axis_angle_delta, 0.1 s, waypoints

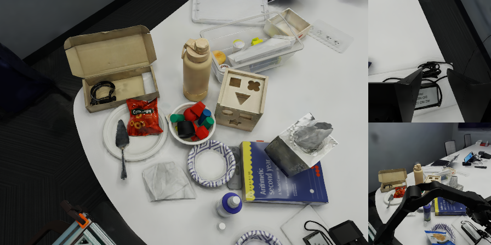R 400 -370 87, 35 -35 -87, -46 -87 17, 41. Camera 156 3 761, 32 29 -90, 66 -75 0

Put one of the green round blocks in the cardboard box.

position: 2.2 12.3 1.2; rotation: 0.67 0.36 0.65 14.7; gripper: 4.0
